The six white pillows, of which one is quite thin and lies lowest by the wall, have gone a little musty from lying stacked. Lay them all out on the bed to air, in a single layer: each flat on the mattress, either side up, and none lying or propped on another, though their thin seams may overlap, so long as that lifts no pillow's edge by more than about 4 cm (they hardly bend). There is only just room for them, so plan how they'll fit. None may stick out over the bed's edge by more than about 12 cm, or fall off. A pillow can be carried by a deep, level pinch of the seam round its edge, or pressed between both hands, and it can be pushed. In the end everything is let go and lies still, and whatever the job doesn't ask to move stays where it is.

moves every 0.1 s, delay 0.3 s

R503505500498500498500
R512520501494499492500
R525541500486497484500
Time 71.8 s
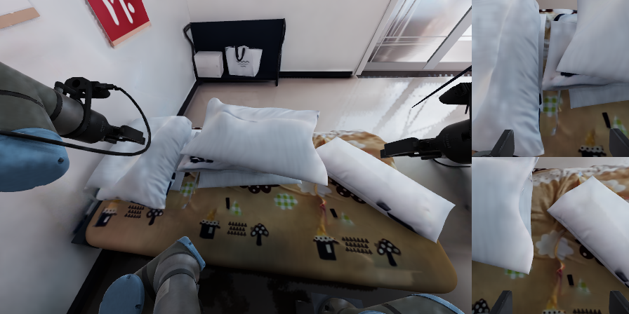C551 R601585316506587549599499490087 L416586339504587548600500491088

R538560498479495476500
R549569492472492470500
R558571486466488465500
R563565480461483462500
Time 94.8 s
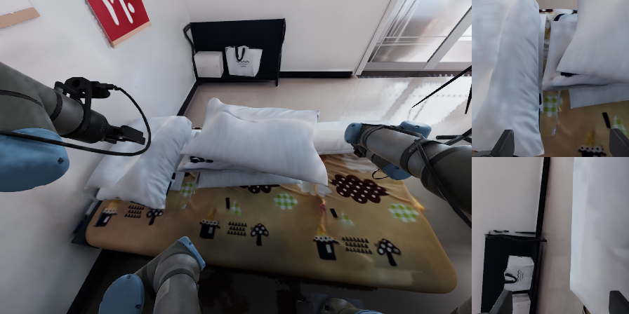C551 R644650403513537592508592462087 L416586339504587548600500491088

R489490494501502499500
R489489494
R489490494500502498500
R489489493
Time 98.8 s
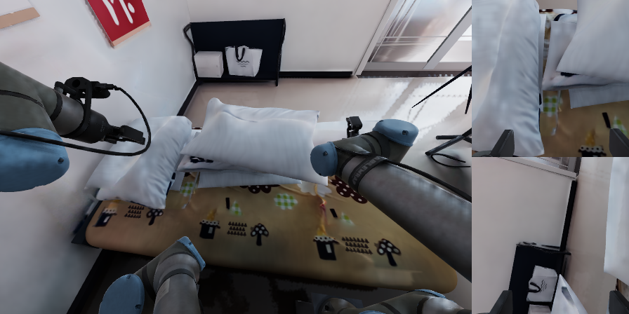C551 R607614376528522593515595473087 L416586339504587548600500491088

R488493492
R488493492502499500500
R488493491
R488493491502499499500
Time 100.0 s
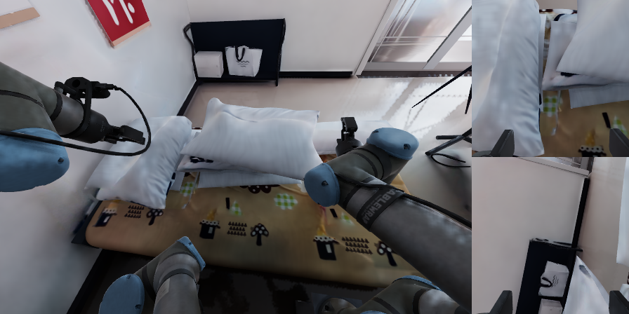C551 R594605367526516595517596479087 L416586339504587548600500491088

R487494492502499500500
R487495492502499500500
R488495492
R487496493502499501500
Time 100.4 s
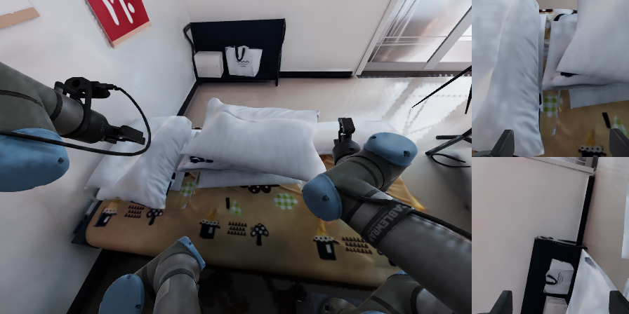C551 R590603364525514596517597482087 L416586339504587548600500491088

R487497493502498501500
R486497493502498501500
R486497492502498501500
R485497492
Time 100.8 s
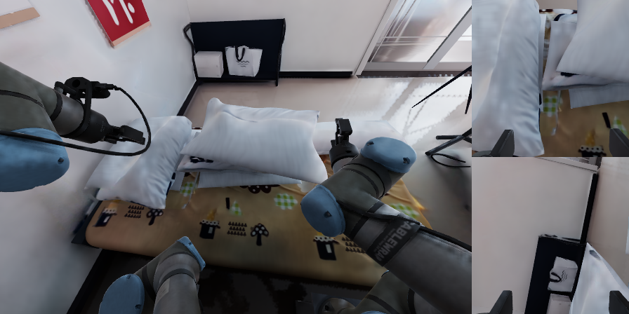C551 R585601362524511596516597485087 L416586339504587548600500491088

R485497492502498501500
R485497493502498501500
R487498493502498501500
R486499494502498501500
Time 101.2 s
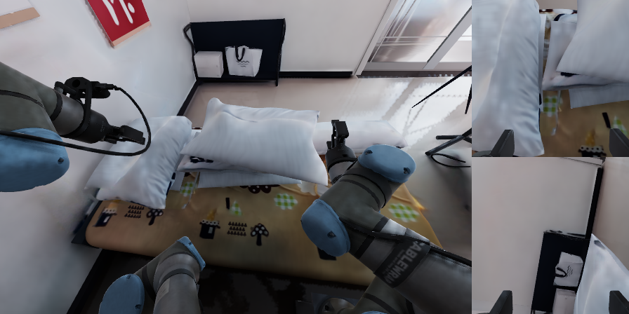C551 R580599359521509597516598488087 L416586339504587548600500491088

R486499494502498501500
R485500494502498502500
R485500493502498502500
R484501493502498502500
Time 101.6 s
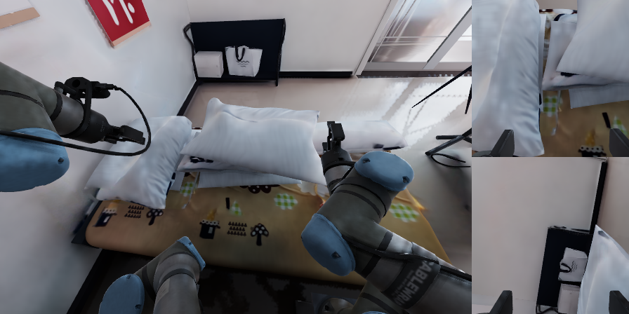C551 R575599357519507598514598491087 L416586339504587548600500491088

R484500493502498502500
R484501494502498502500
R486500494
R486502494501498501500
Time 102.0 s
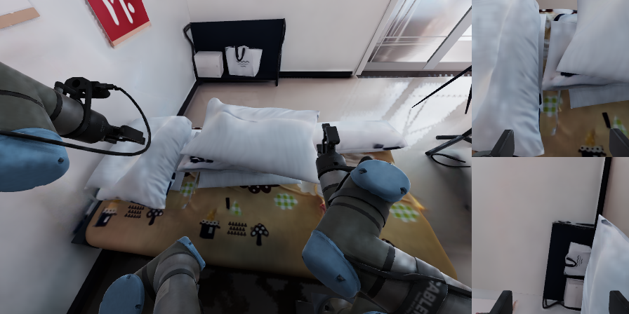C551 R569598354516504599512599494087 L416586339504587548600500491088

R486503494501498502500
R485504494501497503500
R484504495502498503500
R484504495502498502500
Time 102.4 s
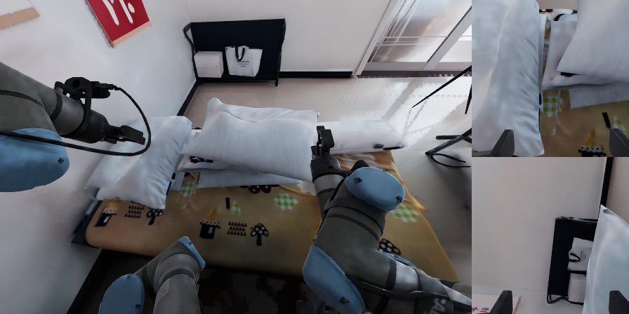C551 R564599352514503599510599496087 L416586339504587548600500491088

R484505494502498502500
R485504494501498502500
R486504495501498502500
R486505495501498502500
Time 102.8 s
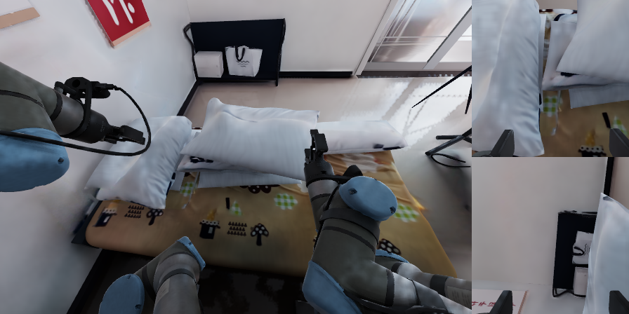C551 R559600350511501599507600498087 L416586339504587548600500491088

R486507495501498502500
R485507495500498503500
R486507496500498503500
R485508495500498502500
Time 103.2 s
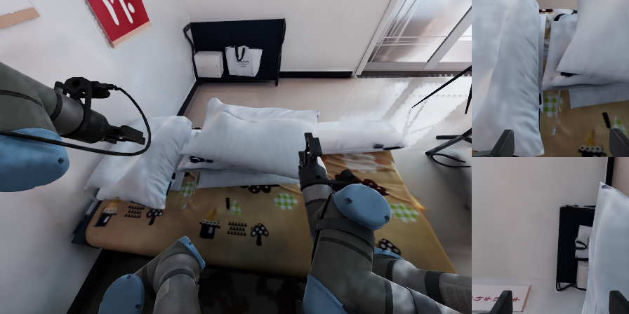C551 R553602348508499600504600500087 L416586339504587548600500491088

R485508495501498502500
R485508495
R486507496501498502500
R487509496501499502500
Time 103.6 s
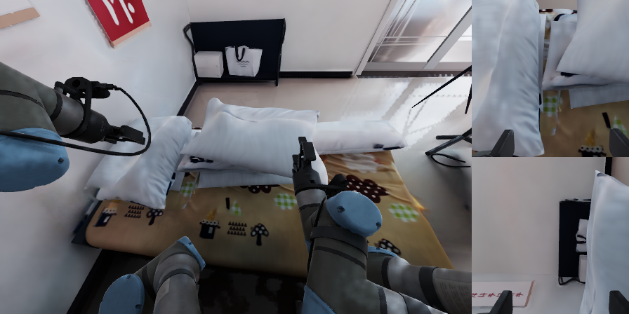C551 R548604346505499600500600501087 L416586339504587548600500491088

R487510496501499502500
R487511496500499502500
R487511496
R487511496500498502500
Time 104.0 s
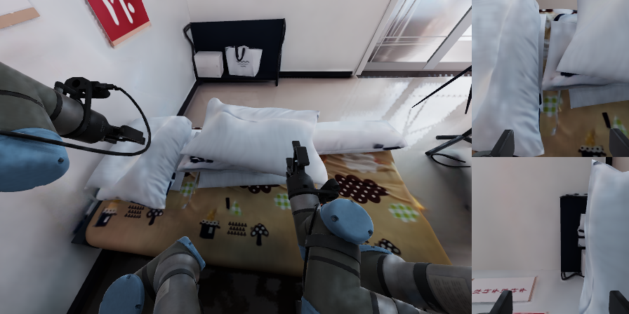C551 R543607345504498600497600502087 L416586339504587548600500491088

R487511496
R487511496500498502500
R488510497
R489511497
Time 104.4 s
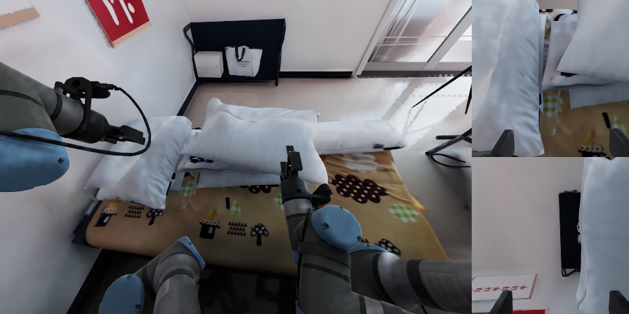C551 R539610343502498600495600502087 L416586339504587548600500491088

R489512498500500501500
R489514497
R489513498500499501500
R489513497
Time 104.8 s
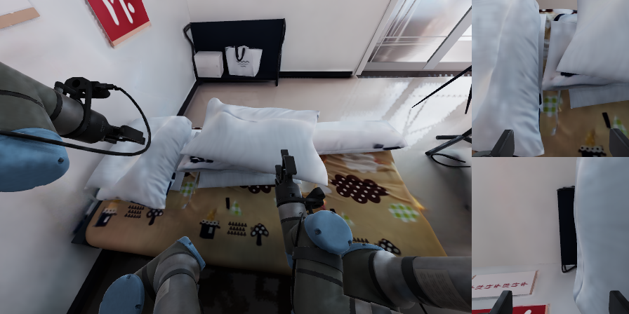C551 R534614342501498600493600502087 L416586339504587548600500491088

R489513498
R489514497500499501500
R491512498
R491513499
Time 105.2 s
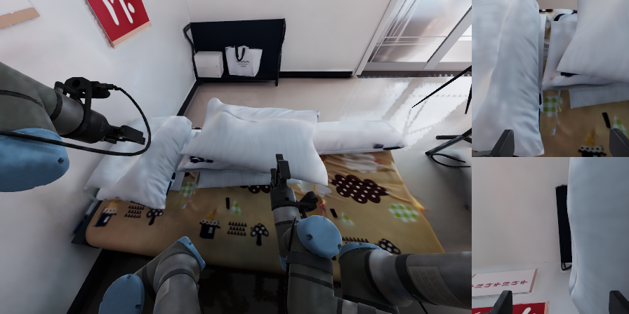C551 R531618342500498600492600502087 L416586339504587548600500491088

R492513500
R491515499
R492515499
R491516499
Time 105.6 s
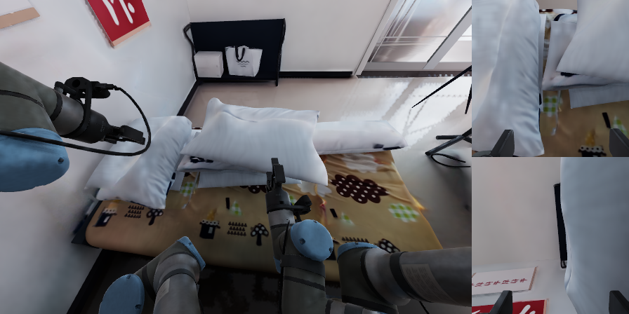C551 R527622341499498600491600502087 L416586339504587548600500491088

R492516500500500499500
R491515499
R493513500
R494513500500500498500
